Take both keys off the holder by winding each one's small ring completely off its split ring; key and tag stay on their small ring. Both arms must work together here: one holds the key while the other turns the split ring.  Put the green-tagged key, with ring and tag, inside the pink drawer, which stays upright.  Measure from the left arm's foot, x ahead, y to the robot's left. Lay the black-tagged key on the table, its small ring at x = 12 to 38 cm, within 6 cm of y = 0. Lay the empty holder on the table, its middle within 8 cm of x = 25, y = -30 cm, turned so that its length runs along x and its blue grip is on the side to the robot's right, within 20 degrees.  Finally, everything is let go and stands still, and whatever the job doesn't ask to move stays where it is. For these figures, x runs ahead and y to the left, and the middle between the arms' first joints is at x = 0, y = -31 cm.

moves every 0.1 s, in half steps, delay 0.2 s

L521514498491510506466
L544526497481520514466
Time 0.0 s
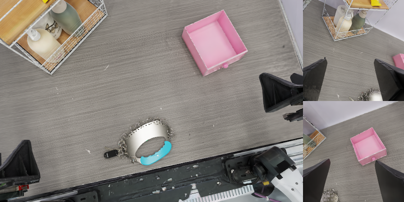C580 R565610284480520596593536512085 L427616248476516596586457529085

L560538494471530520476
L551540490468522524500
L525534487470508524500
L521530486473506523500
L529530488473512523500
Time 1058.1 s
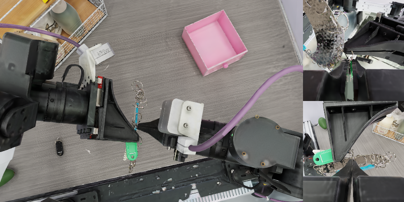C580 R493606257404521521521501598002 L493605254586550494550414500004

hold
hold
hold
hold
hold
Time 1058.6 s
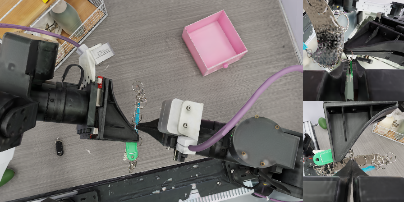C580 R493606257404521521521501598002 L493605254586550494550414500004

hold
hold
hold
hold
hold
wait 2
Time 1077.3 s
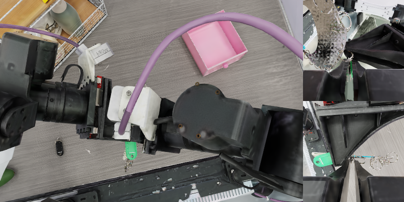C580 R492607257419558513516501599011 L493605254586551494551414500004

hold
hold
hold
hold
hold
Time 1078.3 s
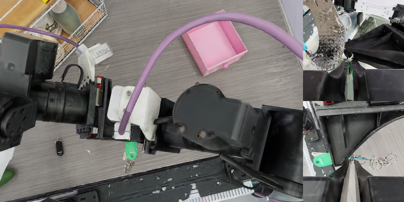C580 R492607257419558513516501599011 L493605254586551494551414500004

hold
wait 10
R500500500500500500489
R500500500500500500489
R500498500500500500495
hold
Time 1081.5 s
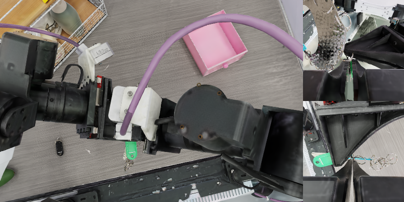C580 R492607257419557513516501599004 L493605254586551494551414500004

R500500502505500546497
R498500500504500548497 L497500504
R500500500502500549497 L497500504
R500500500502498549496 L497500504
R500502500502498549496 L497500504
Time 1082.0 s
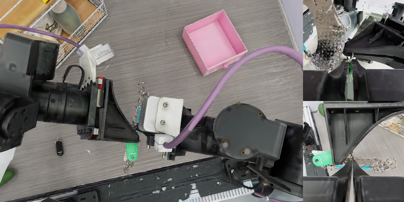C580 R492607257407535516516498599004 L493605253586551494551414500004

R500502500503498546496
R500502500503498544496
R500502502502498537496
R502504502503498535496
R502504502501500525496
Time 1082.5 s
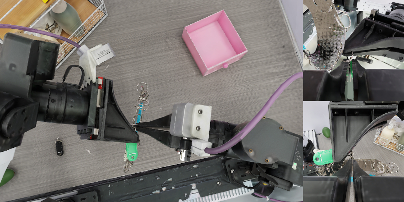C580 R492606257401504516516499599004 L493605253586551494551414500004

R504504501499500516496
R506506501498500508497
R506506501
R506506501
R506506501
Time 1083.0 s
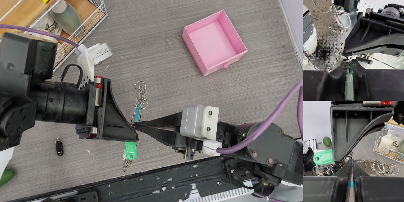C580 R491606258402493516516500599004 L493605254586551494551414501004

R506506501
R504506501
R504506499
R503506496
R503506496
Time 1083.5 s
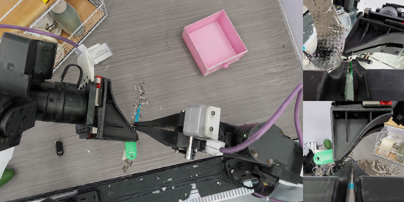C580 R491606257402490516516501599004 L493605254586551494551414501004

R502508498
R502508500
R500508500
R500508500
R500508500
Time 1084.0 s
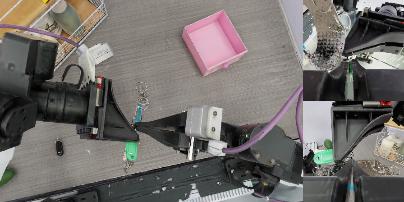C580 R491606257402489516516501599004 L493605254586550494550414500004

R500508500
R500508500
R500508500
R500508500
R500508500
R500508500
R500508500
R500508500
R500508500498500489497
R500508502496500481497
R500506502494500468497
R498508502494500460497
R498508502493500454497
R498510502494500452497 L498504502
R497510505494502450497 L498504500
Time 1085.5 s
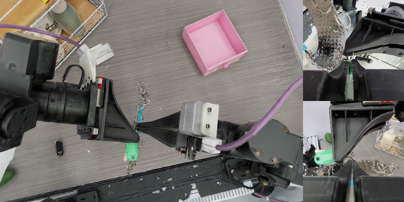C580 R492605257401499516516502599004 L493605253586550493550413500004

R497510505497502448497 L498504500
R497510504496500450497 L498504500
R497510504498500453497
R498508502500500459497
R498508502502502464497
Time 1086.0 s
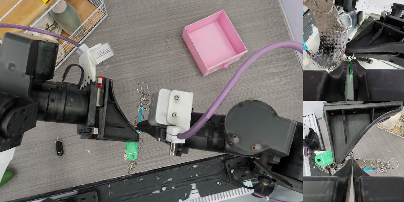C580 R492605257406531514516504599004 L493605254586550494550414500005

R498508502503502474497
R498508502503500484497
R498506502504500491497
R498506502504500493497
R498506502504500493497
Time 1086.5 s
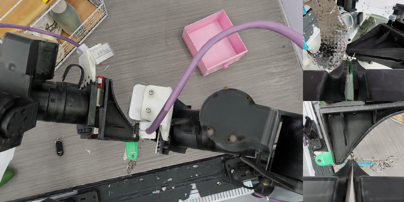C580 R492605257412546513517504599004 L493605254586551494551414500005

R498506502504500493497
R498506502503500495497
R498506502
R498506502
R497504504
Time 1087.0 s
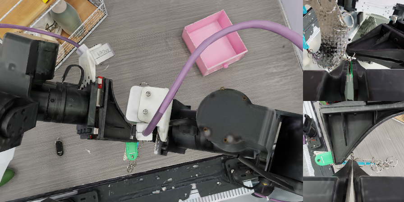C580 R492606257413547513516503599004 L493605254586551494551414500005

R497504504
R500504502
hold
L502496498
L502496498
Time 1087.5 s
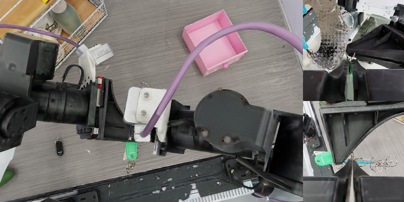C580 R492606257413548513516502599004 L493606254585552494552414500005

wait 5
R500502502500500500514
R500502502500500500507
R500502502500500500505
R493492503
R491482502502500509500
R491482502502500509500
R491482502502500509500
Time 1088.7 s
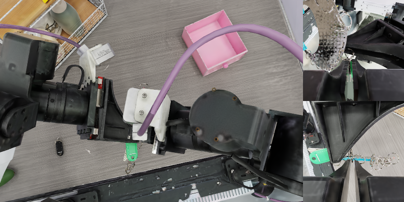C580 R493609257415552513517502599010 L493605253586550493550414500005

R492482500505500517500
R494484501507500526500 L500504502
R498484500507498534500
R501476496507498542500
R496464497508498551500
R493458496508498557500
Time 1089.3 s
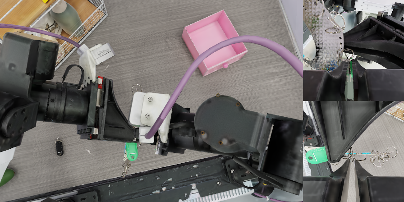C580 R493612257412546514516501599010 L493605253586550494550414500005

R491456496508498561500
R491454496507498563500
R491450496509496565500
R491444496508496567500
R493442496508496569500
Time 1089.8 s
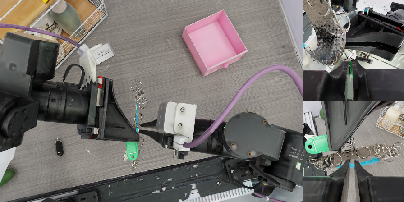C580 R494614257404525516516501599010 L493605254586550494550414500005

R495442495510496570500
R499440494510496570500
R501438494510496570500
R501436494509496565500
R501442494510496561500
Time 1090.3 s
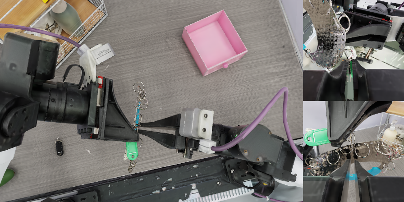C580 R492616257402491516516502599010 L493606254586551494551414500004

R505446495508496557500
R509448494507496553500
R511448494505496542500
R513450495504498531500
R513454495503498523500
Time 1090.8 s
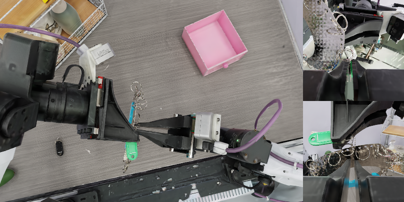C580 R491614257407466514514502599010 L493606254586551494551414500004

R511468496501498515500
R506482499498500508500
R504492501
hold
hold
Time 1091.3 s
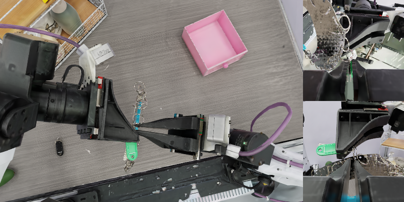C580 R492608256411455512513500599010 L493606254586551494551414500004

hold
hold
hold
hold
hold
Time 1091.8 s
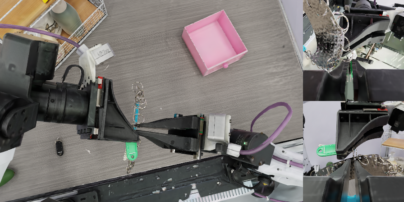C580 R492608256412455512513502599010 L493606254586551494551414500004

hold
hold
hold
R498504500
R498504500
R498504500
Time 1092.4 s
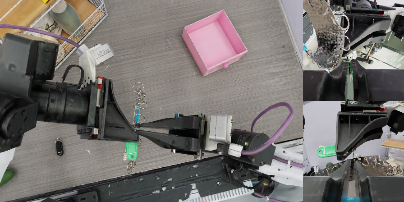C580 R492608256412454513513502599010 L493606254586551494551414500004

hold
R498504502
R500504502
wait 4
R498502502502496500500
R498502502502494502500
R496502501504490503500
R496498497503486505500
R497492493503484507500
R498486489504482509500
R501484488504486509500
